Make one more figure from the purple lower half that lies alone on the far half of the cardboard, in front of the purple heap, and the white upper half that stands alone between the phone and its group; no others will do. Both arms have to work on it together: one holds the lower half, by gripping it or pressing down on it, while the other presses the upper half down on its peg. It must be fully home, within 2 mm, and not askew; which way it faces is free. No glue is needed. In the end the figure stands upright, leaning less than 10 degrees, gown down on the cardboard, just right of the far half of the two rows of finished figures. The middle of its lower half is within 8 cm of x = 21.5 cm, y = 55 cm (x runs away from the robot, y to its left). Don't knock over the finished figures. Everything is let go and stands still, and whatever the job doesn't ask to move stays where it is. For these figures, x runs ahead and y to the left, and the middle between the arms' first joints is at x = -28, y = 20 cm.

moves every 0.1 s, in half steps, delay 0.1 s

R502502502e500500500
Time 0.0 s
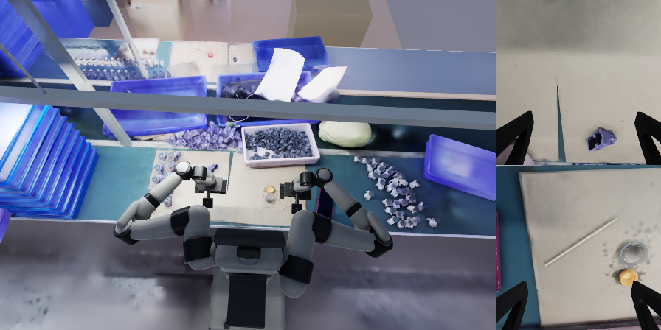C562 R555790366501600500400501507089e610729303 L463789373502600503400502506089e399733315

R506506506498506502500e500496500
R513514513498512506500e500492502
R524522525498518508500e502488502
R534528530498522506500e502482504
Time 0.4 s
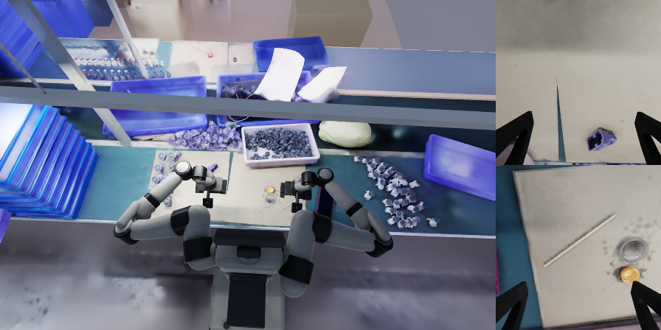C562 R556792368497600499401497512089e610728303 L463789373502600503400502506089e399733315

R544532535500526508500e502478504
R557532541504530508500e502474502
R575536544504534508500e502472502
R587536543506534506500e502472502
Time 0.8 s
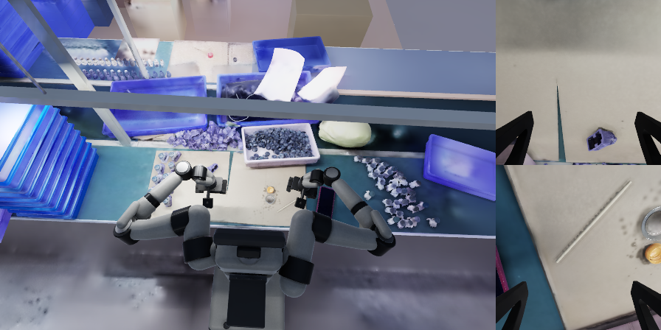C562 R565798375490600501405490531089e610724303 L463789373502600503400502506089e399733315

R603534546512534503500e500470500
R615528543516534501500e500468500
R632524534516534499500e500466498
R642516525518530497500e500466498
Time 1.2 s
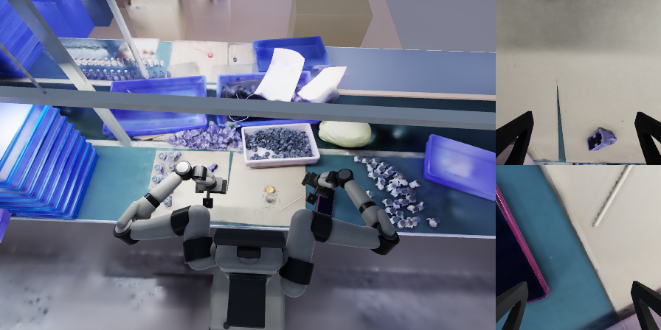C562 R585806384488599513416483552089e610719303 L463789373502600503400502506089e399733315

R651508519522528493500e500466496
R653498509523526491500e500468494
R654488497521522489500e500468492
R649480487521516487500e498470492
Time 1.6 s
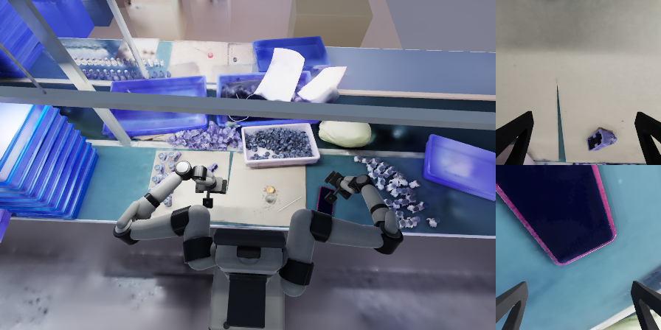C562 R614808387496596529427477564089e610713302 L463789373502600503400502506089e399733315

R641472479519514485500e498472492
R627466474517510487500e498474492
R612464471515508487500e498478492
R596466470513506487500e498480492
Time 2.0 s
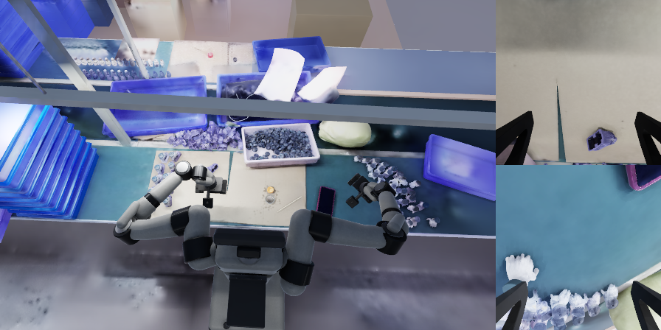C562 R641803383507591541430475567089e610708301 L463789373502600503400502506089e399733315

R575472473509504489500e498484494
R555478477506502492500e498488496
R531484486504500496500e498492498
R514492493e500496498
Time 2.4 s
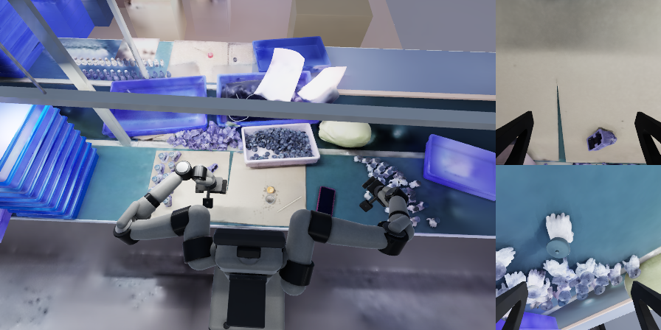C562 R654798379514587547430475567089e609705300 L463789373502600503400502506089e399733315

R506498498
R504500498
R502504492
R502506492
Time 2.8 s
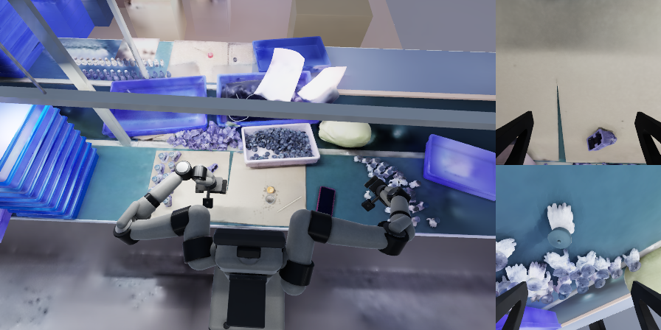C562 R656796379515587548430475567089e609705300 L463789373502600503400502506089e399733315

R502504492
R500504494
R500502496
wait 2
L498500506500496500500e502502502
L495502524500486498500e504504508
L491506551498474494500e511510517
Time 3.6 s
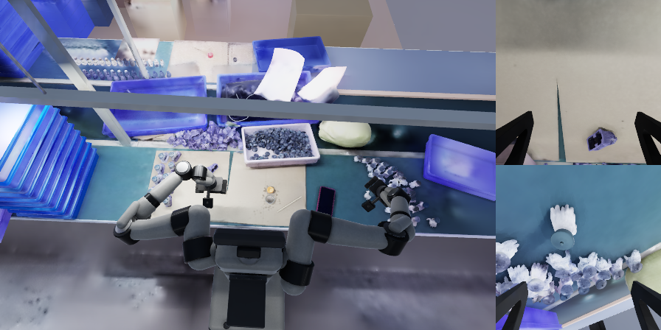C562 R656796379515587548430475567089e609705300 L463789374502600503400502504089e400733316

L487508575496462492500e518512527
L486510591496454492500e522514537
L488512599494450492500e529512544
L492518599492448493500e535510552
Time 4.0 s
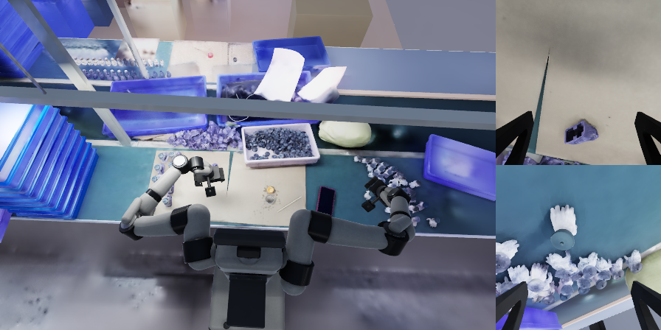C562 R656797378515587548430475567089e609705300 L459792388506600499403505476089e403736321

L498522598490448495500e540504560
L502524592488452499500e546498563
L503522584488456503500e550492565
L504520572488460505500e550484561
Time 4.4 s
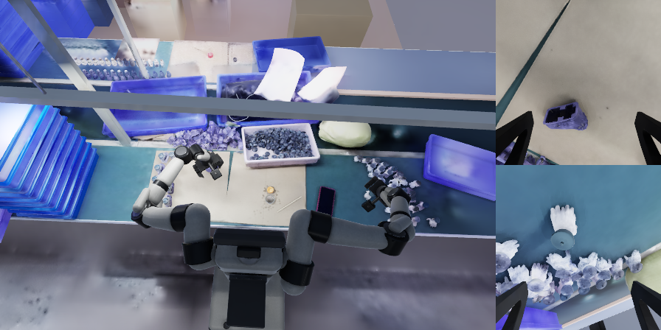C562 R656797378515587548430475567089e609705300 L457799406508599492418502442089e411736332

L506518560491466509500e549480555
L503514552493470510500e547478549
L505508544495476510500e541478542
L502502534497482510500e532482530
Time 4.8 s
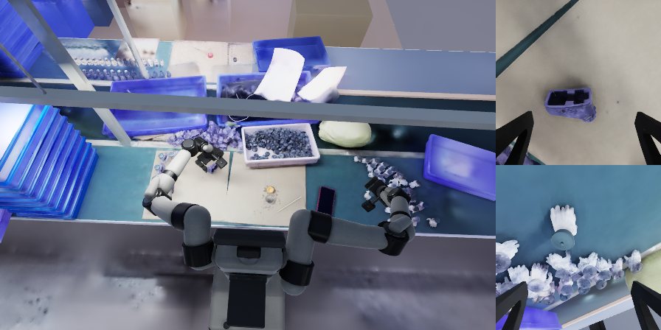C562 R656797378515587547430475567089e609705300 L457804415505599485433493426089e419733341

L501498522500490506500e519488519
L502498508e508494507
hold
hold
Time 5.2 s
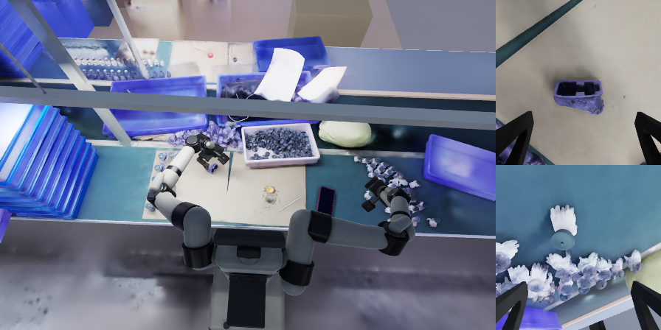C562 R656797378515587547430475567089e609705300 L458804419502599484440489421089e423731345

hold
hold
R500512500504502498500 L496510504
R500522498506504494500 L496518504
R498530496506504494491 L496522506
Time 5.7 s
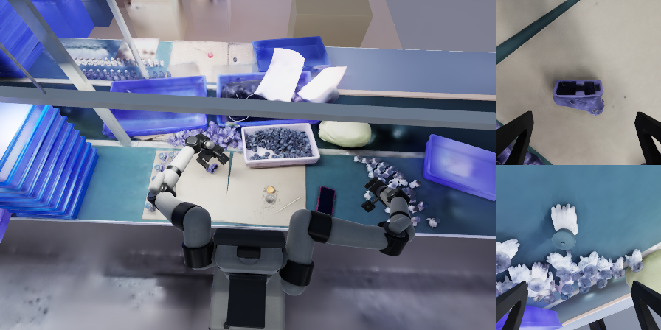C562 R656798378516586549430475567089e609705300 L457805420502599484441488420089e424731345

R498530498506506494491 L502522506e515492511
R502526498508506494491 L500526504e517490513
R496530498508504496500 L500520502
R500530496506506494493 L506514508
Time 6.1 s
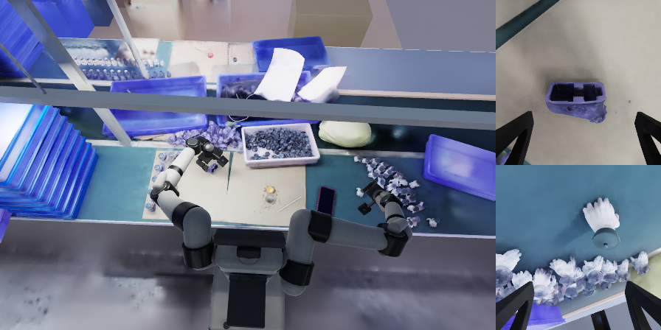C562 R656803378522583552431476568077e609707299 L455811420501599484441487420089e426731347

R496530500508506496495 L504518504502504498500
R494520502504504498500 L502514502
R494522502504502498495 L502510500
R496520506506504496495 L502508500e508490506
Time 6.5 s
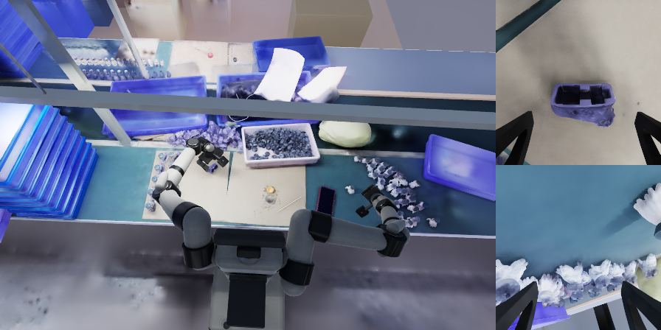C562 R657807376526580554432476569072e610708299 L456813421501599485440489421089e427731348

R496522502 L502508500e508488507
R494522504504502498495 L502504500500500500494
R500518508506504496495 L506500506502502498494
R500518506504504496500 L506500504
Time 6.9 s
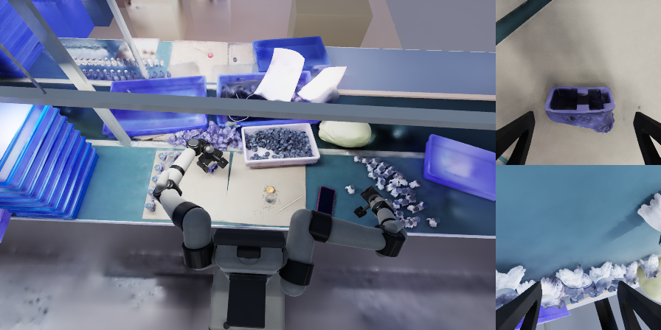C562 R657810378529577557432475569063e610711300 L455815421501599485440489421085e428731348

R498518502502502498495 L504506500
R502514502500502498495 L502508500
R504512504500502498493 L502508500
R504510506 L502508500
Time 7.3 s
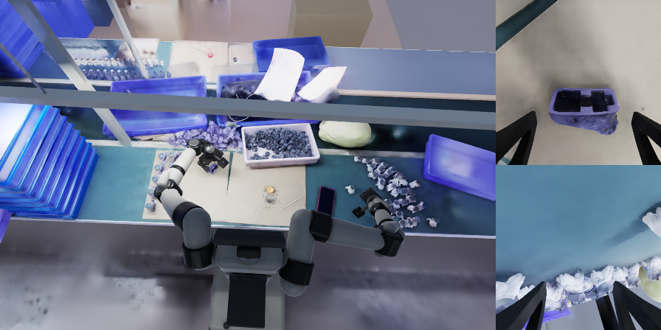C562 R656813378531576557433475570056e610713300 L456815421502599485440489421083e429731349

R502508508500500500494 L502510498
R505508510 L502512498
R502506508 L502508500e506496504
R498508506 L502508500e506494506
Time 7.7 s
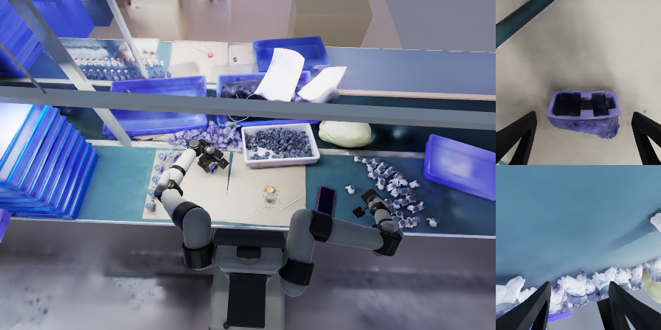C562 R658814379531576557433475570050e609715301 L456817421502599485440489421083e429731349

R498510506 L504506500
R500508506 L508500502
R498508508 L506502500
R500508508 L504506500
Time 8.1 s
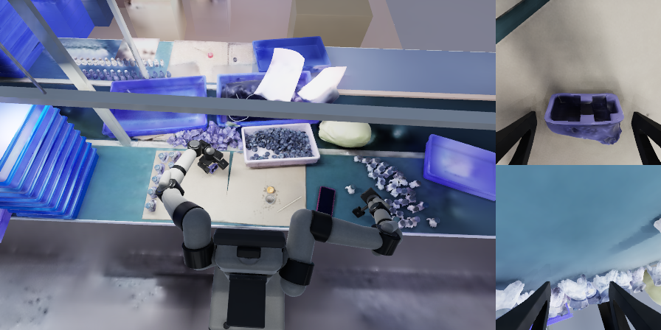C562 R658815379531576557433475570050e609717302 L456818421502599485440489421083e430731349

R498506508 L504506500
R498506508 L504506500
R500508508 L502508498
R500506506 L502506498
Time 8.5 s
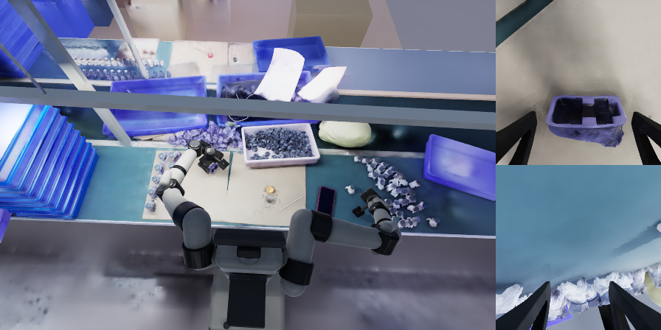C562 R658816380531576557433475570050e609718302 L456819421502599485440489421083e431731349

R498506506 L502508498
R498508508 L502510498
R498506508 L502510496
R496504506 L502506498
